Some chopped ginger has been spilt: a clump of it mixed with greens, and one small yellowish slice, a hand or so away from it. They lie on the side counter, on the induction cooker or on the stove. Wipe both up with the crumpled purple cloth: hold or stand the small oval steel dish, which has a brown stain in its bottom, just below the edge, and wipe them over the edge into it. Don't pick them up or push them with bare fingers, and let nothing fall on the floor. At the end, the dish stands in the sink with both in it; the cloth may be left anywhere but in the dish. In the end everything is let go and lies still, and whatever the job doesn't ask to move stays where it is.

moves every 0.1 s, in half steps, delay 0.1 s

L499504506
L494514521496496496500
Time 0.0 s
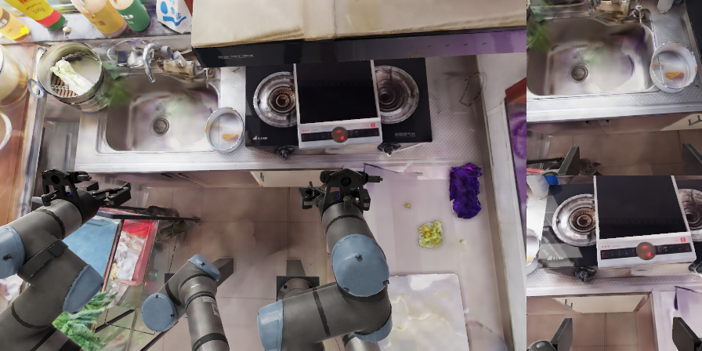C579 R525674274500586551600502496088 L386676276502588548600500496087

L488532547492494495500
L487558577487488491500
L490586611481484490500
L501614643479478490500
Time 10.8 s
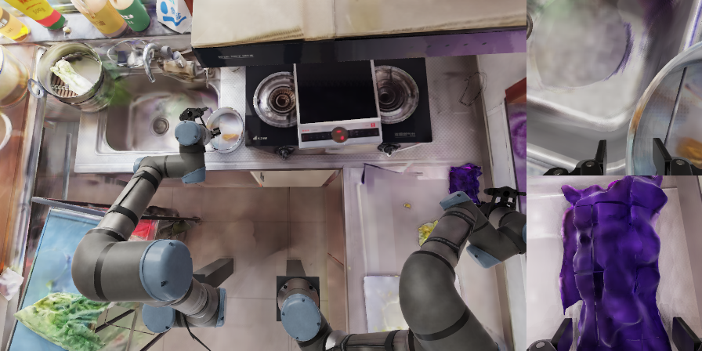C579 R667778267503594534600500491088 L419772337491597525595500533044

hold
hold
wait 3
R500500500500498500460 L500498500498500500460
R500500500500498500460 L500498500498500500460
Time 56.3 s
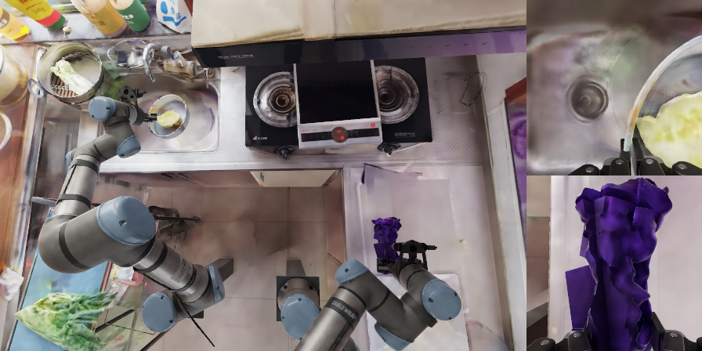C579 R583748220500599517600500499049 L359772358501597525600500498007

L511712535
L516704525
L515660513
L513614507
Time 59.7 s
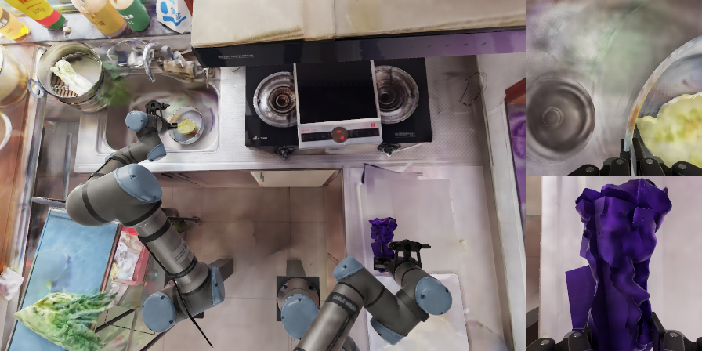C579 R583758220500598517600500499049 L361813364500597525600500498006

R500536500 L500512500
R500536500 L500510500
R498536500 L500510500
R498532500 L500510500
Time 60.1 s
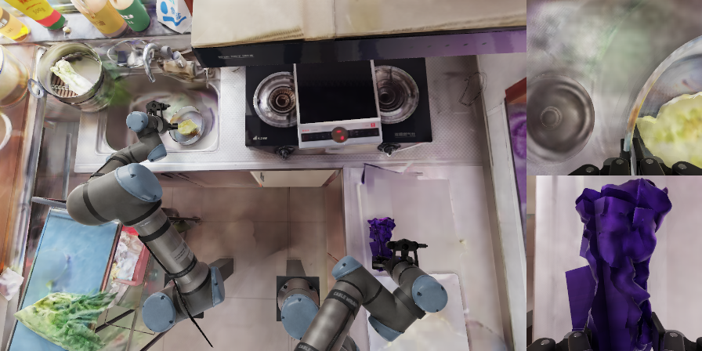C579 R583762220500598517600500499049 L361814364500597525600500498006

R498530500 L500510500
R500528500 L500510500
R500524500 L500510500
R500522500 L500508500
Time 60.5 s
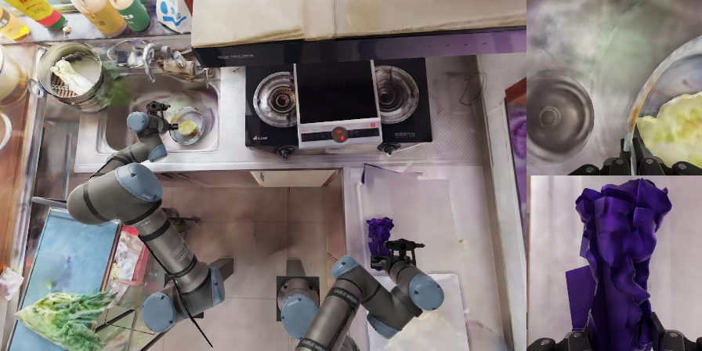C579 R583766220500598517600500499049 L361815364500597525600500498006

R500520500 L500508500
R500518500 L500506500
R500516500 L500506500
R498516500 L500506500
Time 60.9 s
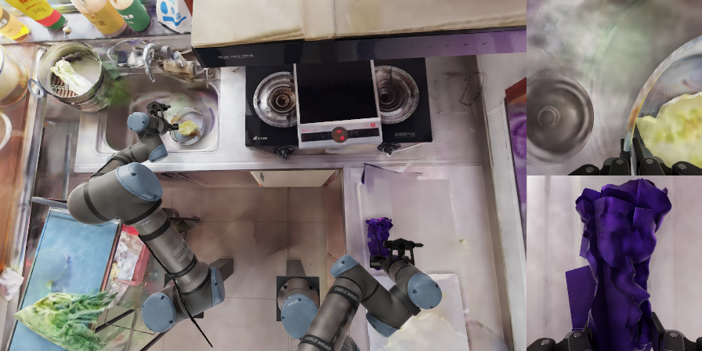C579 R583768220500598517600500499049 L361816364500597525600500498006

R498514500 L500506500
R498512498 L500506500
R500512500 L500504500
R500510500 L500504500
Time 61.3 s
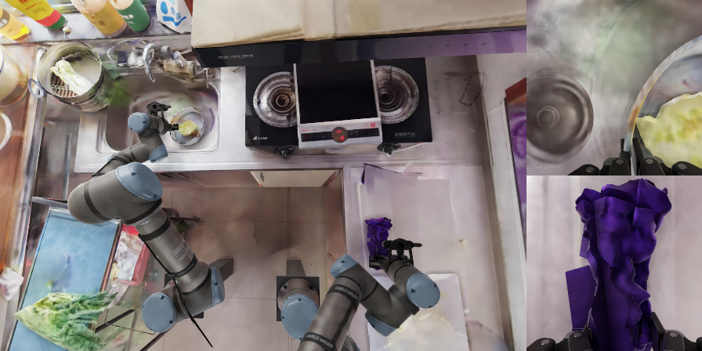C579 R583770220500598517600500499049 L361816364500597525600500498006

R500510500
R500510500
R500510500 L500502500
R500508500
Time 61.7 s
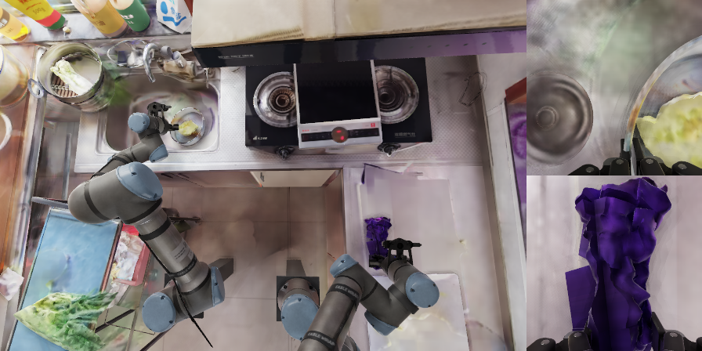C579 R583771220500598517600500499049 L361817364500597525600500498006

R500508500
R498508500
R498508498 L500502500
R498510498
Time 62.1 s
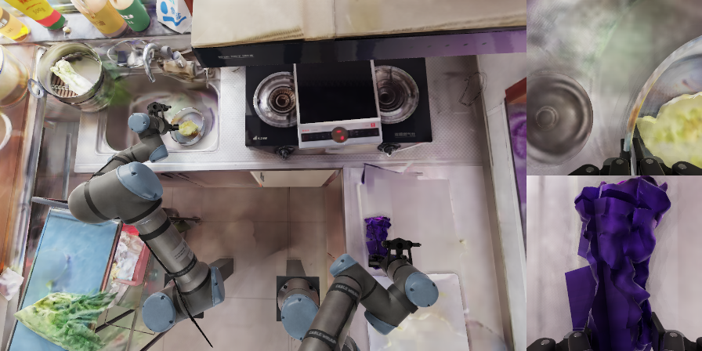C579 R583772220500598517600500499049 L361817364500597525600500498006

R500508500
R500506500
hold
hold
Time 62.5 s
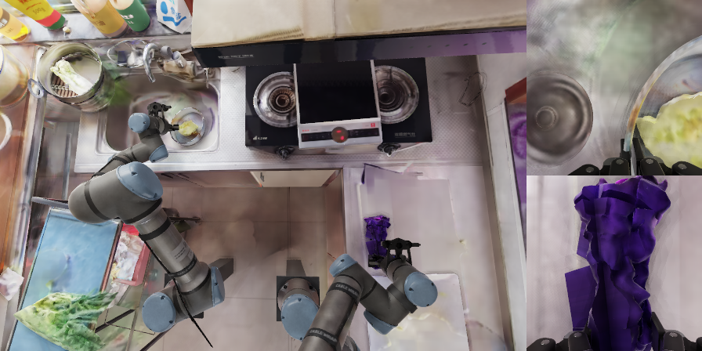C579 R583773220500598517600500499049 L361817364500597525600500498006

hold
R500500500500500500539 L500500500500500502524
R500500500500500500539 L500500500500500502524
R500500500500500500539 L500500500500500502524
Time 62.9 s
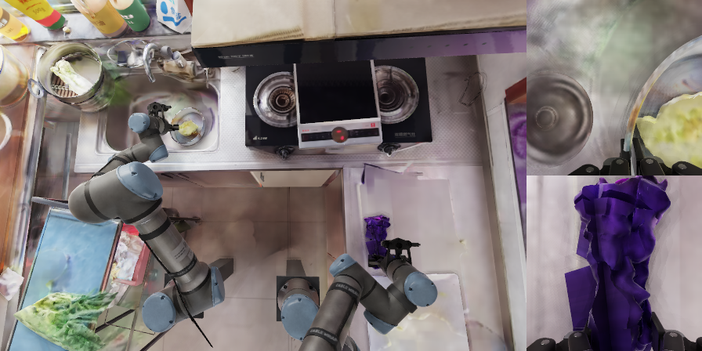C579 R583773220500598517600500499049 L361817364500597525600500498006

R500500500500500500539 L500500500500500500524
R500500500500500500531 L500500500500500500519
R500500500500500500516
hold
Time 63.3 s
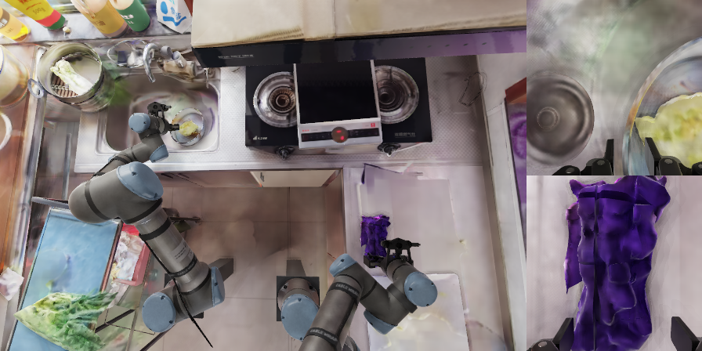C579 R583773220500598517600500499086 L361817364500597525600501498030

hold
hold
hold
hold
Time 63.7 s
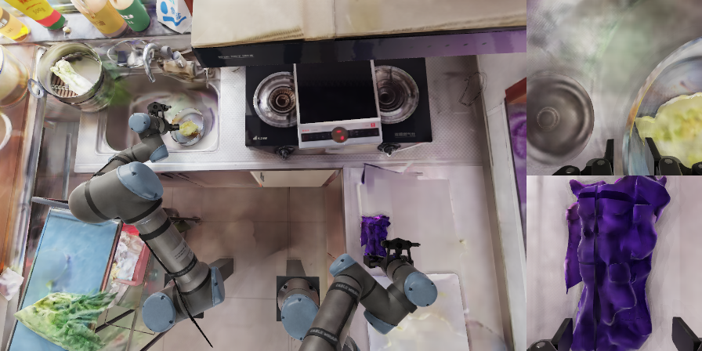C579 R583773220500598517600500499087 L361817364500597525600501498030

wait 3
R500472498 L500452500
R500446496 L502404500
R499418494 L501356490
R499400494 L500324482
R499418494 L500358482
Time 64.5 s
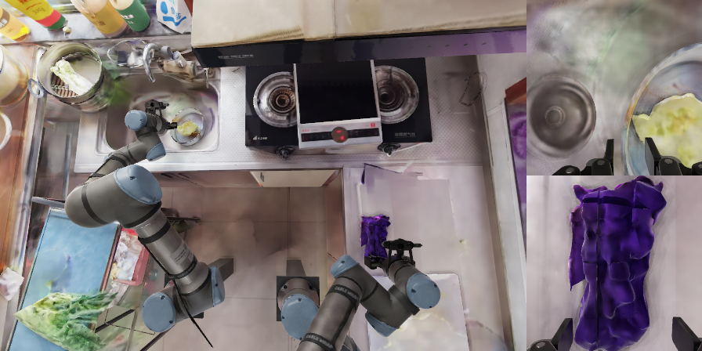C579 R583768220500599517600500499087 L361808364500597525600501498030

R499414494 L502350474
R499410494 L501344470
R499402494 L501326464
R499420494 L502360472
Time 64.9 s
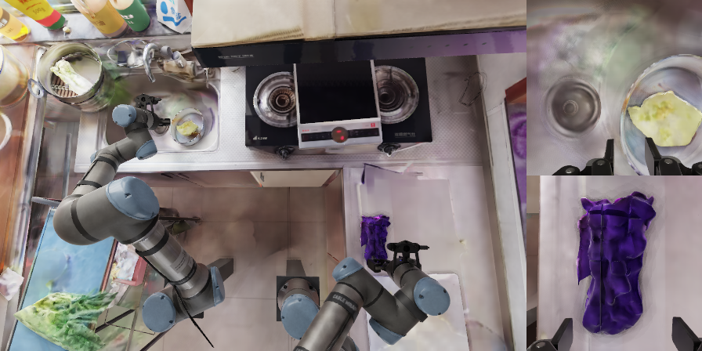C579 R583758219500599517600500499087 L362790361500597525600501498030

R499416494 L501352470
R500438496 L500394478
R500456498 L501424484
R500474498 L499454490
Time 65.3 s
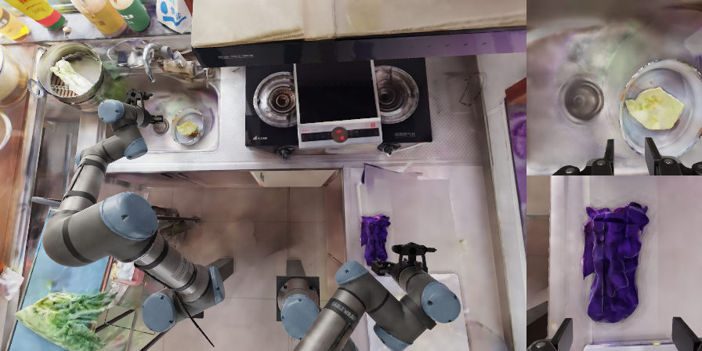C579 R583748218500599517600500499087 L362774357500597525600501498030

R500486500 L499474494
R500492500 L500486498
R500496500 L500492500
L500494500
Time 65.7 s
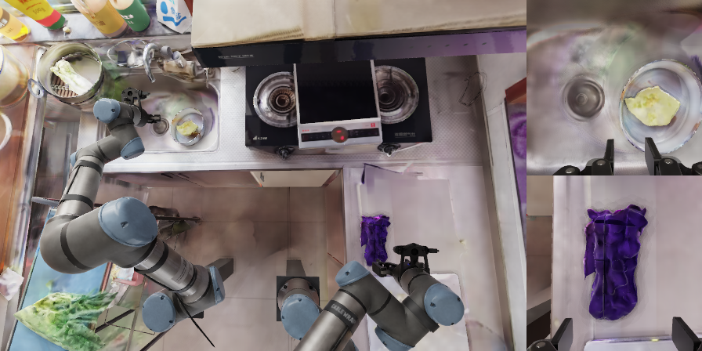C579 R583746218500599517600500499087 L362770357500597525600501498030

hold
hold
hold
hold
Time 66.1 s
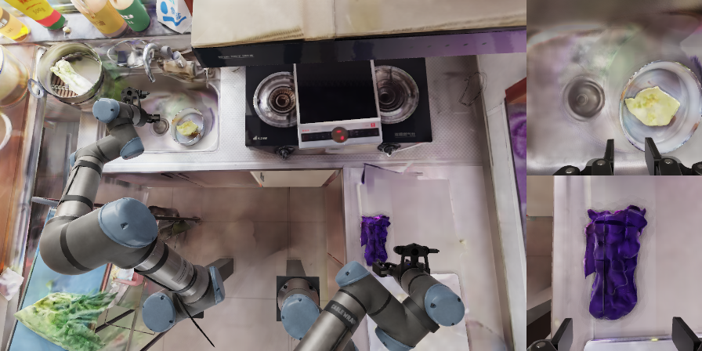C579 R583746218500598517600500499087 L362769356500597525600501498030

hold
hold
hold
hold
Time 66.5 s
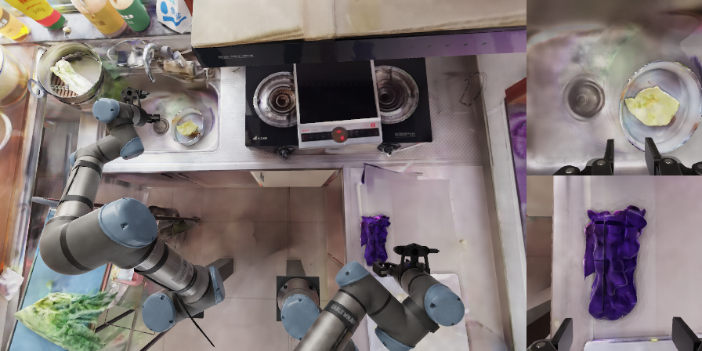C579 R583746218501598517600500499087 L362769356500597525600501498030

hold
hold
hold
hold
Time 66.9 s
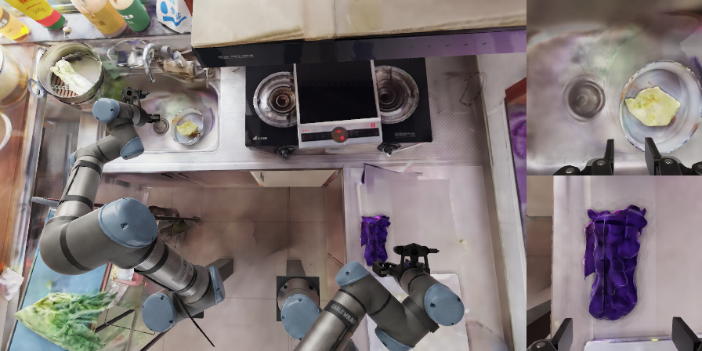C579 R583746218500598517600500499087 L362769357500597526600501498030

hold
hold
hold
hold
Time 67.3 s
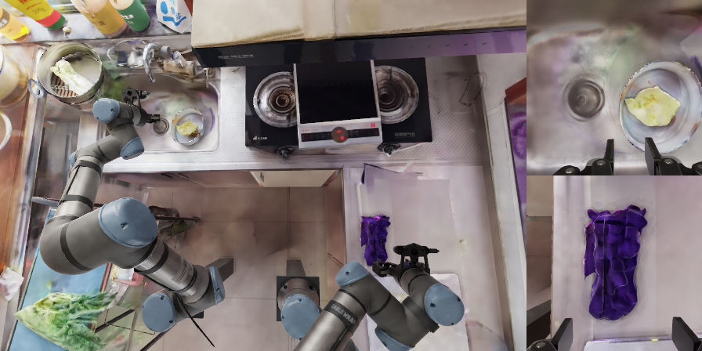C579 R583746218500598517600500499087 L362769357500597525600501498030

done
